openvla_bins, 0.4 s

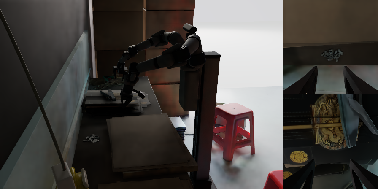R -173 -115 2183, -18 93 32, -98 -12 -18, 53. L -110 65 1740, -26 91 31, 10 34 -93, 39. Camera 872, 0 -94 -34

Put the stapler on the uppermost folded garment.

done
